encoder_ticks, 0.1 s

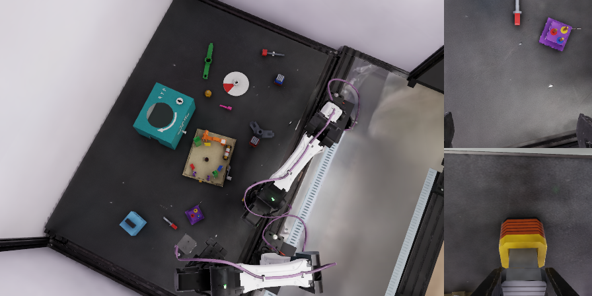R joints 77 129 107 -63 15 -107, 144 132 53, 27 3 -96, -6 100 1, 25. L joints 29 69 79 -84 15 42, 217 373 241, 36 -10 -93, -26 -97 0, 80. Camera 192 275 1369, 9 -20 -98, -90 -43 0
2928,3517,3268,1333,2215,830,25,2381,2831,2943,1097,2219,2521,80

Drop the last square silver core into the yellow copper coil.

2928,3524,3268,1340,2213,834,0,2381,2831,2943,1097,2219,2521,80
